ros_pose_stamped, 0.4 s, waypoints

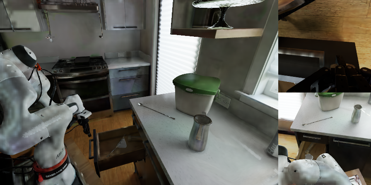R 259 279 -214, 9 -26 -96, 43 88 -20, 0. Camera 2 -576 546, 61 66 -44, 73 -68 -1
pose: {position: {x: 0.2588, y: 0.2792, z: -0.2136}, orientation: {x: 0.215, y: 0.967, z: -0.117, w: 0.070}}
gripper: {position: 0.0002}

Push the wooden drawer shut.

pose: {position: {x: 0.2592, y: 0.2880, z: -0.2210}, orientation: {x: 0.222, y: 0.966, z: -0.116, w: 0.065}}
